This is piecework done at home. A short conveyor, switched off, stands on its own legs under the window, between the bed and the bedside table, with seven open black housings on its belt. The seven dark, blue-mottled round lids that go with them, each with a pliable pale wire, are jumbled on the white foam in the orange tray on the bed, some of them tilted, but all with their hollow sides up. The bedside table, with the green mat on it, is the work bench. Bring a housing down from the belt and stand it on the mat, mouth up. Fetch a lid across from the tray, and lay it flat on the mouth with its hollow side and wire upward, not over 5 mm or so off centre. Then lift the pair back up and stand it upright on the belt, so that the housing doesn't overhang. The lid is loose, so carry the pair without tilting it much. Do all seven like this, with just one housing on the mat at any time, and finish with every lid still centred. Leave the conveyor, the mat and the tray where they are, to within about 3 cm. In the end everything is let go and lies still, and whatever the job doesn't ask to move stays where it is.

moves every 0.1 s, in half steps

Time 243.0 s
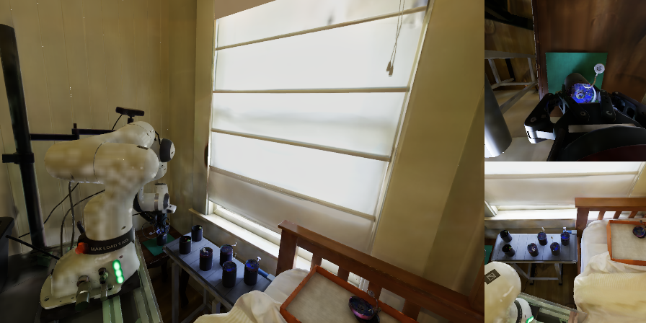C513 R387695526500600499422500563062e404540456

R498468501
R498442501
R500422500
R501398497
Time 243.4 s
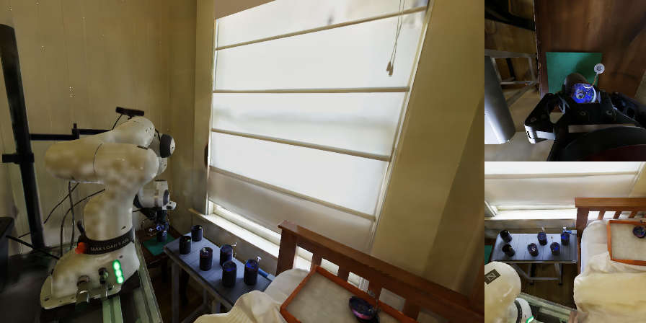C513 R386688527500600500422500563062e404533455

R502380493
R503356489
R505338484
R523324472
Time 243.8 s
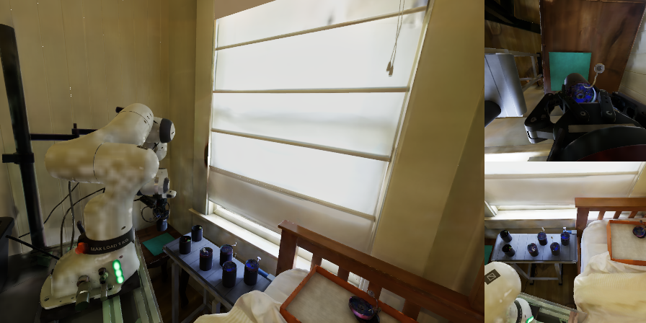C513 R386668528499600501422499563062e406517453

R540318460
R581342437
R613368419
R643414403
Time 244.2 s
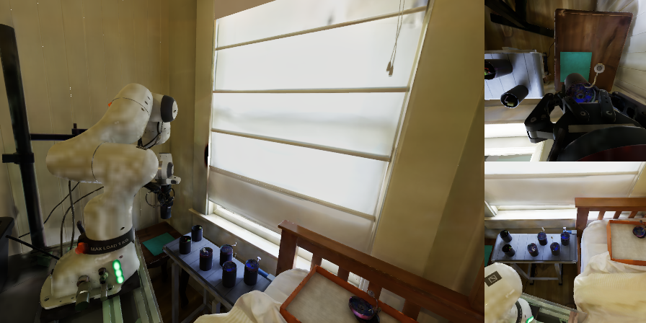C513 R398646522500600499422501563062e412496445

R658450396
R659476400
R657490407
R655494414506500500490
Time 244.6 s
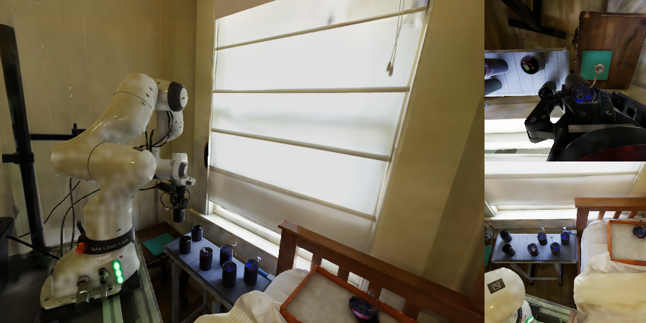C513 R423642505499600496423502563062e424485438

R655492420508500498490
R658490423508498498490
R661488426507498496490
R662490428507498496490
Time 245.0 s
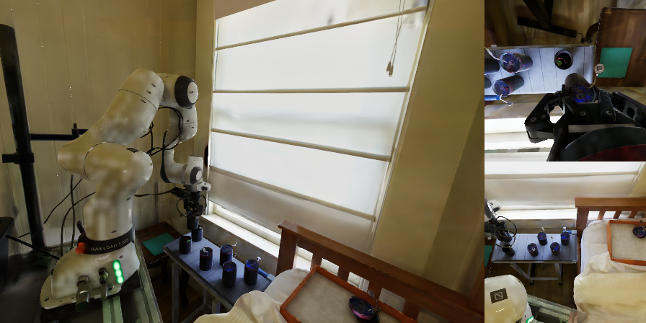C513 R447642491498600497423501564062e436482432

R663494430507498496490
R643516442507498496490
R627540452507498496490
R590564474507498496490
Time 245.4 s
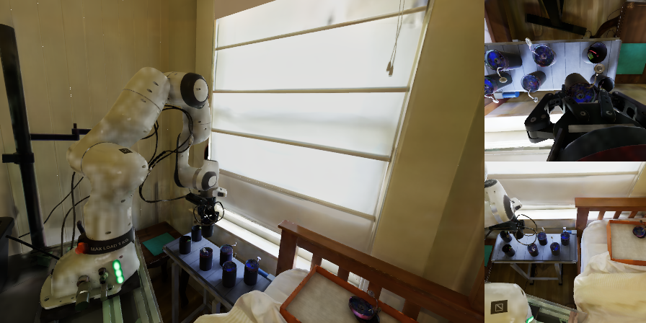C513 R468644478498600497423500564062e447482427

R563584493507496496490
R538592509505496496490
R528590523505498496490
R527580531505498494490
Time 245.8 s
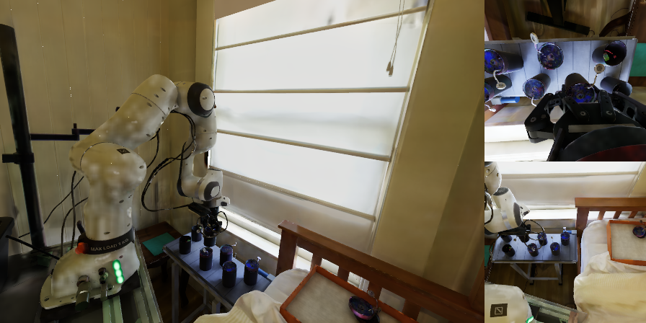C513 R471654474497600497423499564062e452489430

R527568533506498494490
R529558533506498494490
R529550531504498492490
R528542529504498492490
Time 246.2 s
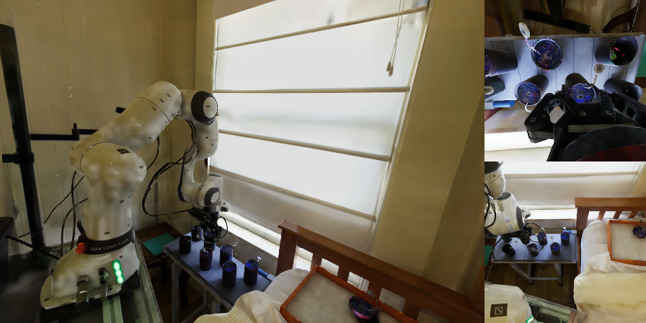C513 R471660474497600498423499564062e454494433

R526536530504498492490
R525532528506498492490
R524530528506498492490
R523526526504498492490
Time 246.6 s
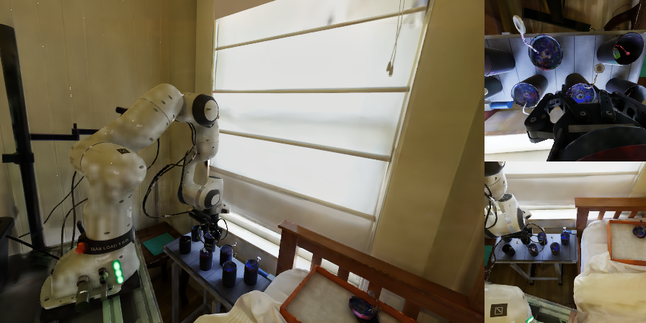C513 R471662475497600498423499564062e455496434

R523522526504496492490
R523520526504496492490
R523518526504498492490
R523518526504498492490
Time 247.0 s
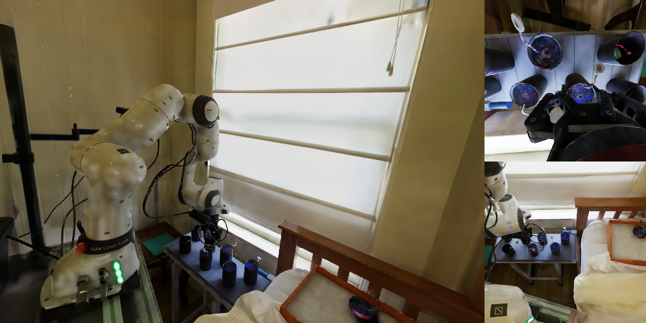C513 R472663475497600498423499564062e455497435

R522518524504498492490
R519516521505498494490
R511514515
R507508508
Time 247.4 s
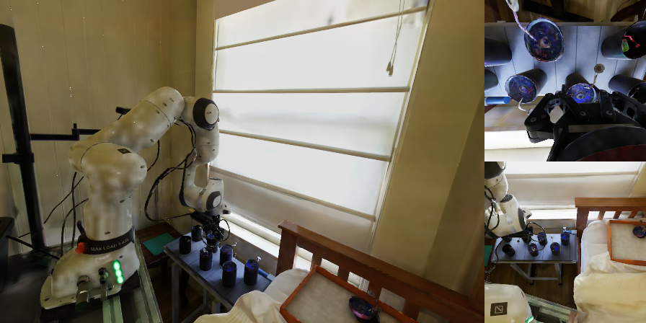C513 R474665478499600500421500562062e455499436

R503502503
hold
R497494499
R497494499
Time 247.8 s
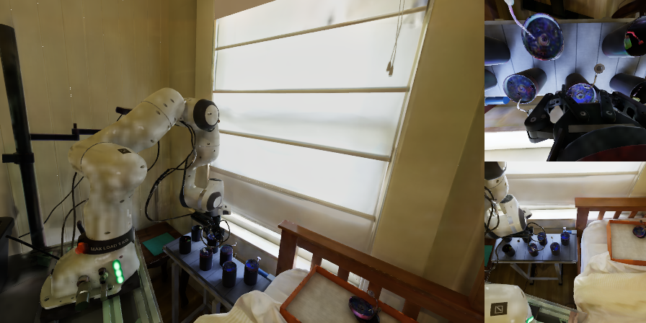C513 R475666478500600500422500563062e455500436

R497494497
R497494497
R497494497
R497494497
R497494497
R497494497
R497494497
R497496497
R497496497
R497498497
